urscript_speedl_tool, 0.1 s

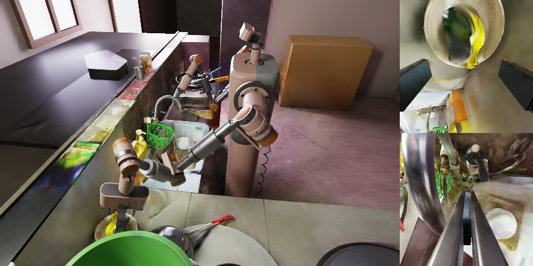R -152 664 1316, -49 72 -49, -21 45 87, 0. L -282 725 558, -31 93 21, -95 -28 -14, 78. Camera 1059, 0 56 83, 100 0 0

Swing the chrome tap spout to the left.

speedl(in_tool([-0.013, -0.053, 0.013, -0.07, 0.01, -0.13]), a=5) # right
rq_move(255) # right
speedl(in_tool([0.000, 0.000, 0.000, 0.00, 0.00, 0.00]), a=5) # left
rq_move(0) # left
